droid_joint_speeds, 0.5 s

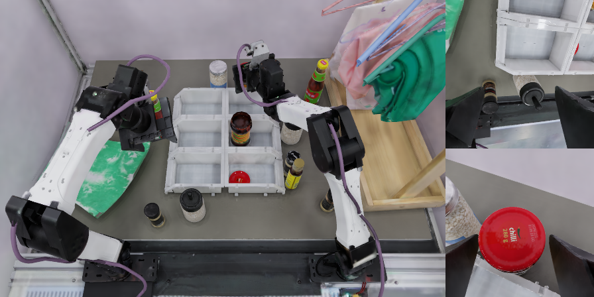R joints 23 132 94 24 1 -1, 606 -53 117, 89 37 -27, 38 -92 1, 86. L joints -17 82 85 -69 4 -27, 277 194 226, 36 -18 -92, 13 -96 24, 86. Camera -166 7 969, 49 2 -87, 0 -100 -2

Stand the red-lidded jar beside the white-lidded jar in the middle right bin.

[0.00, 0.00, 0.01, -0.03, 0.01, 0.01, 0.48, 0.00, 0.00, 0.00, 0.00, 0.00, 0.00, 0.00]
